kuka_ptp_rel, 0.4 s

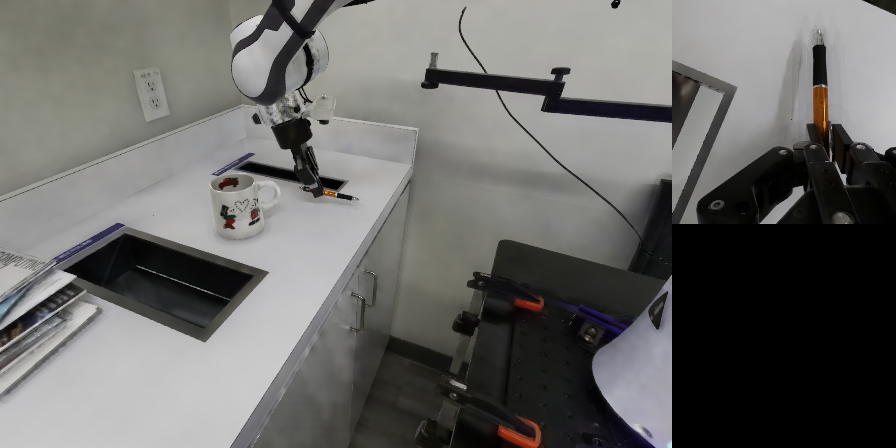R joints -23 49 4 -85 -18 115 -36, 577 -258 44, -35 -11 -93, -42 91 5, 15. Camera 229 361 410, 37 -76 -54, -90 -44 1

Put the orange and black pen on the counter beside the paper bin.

PTP_REL {A1 -0.17, A2 1.78, A3 -0.23, A4 1.40, A5 -0.04, A6 0.13, A7 -0.25}
GRIP(0.0)
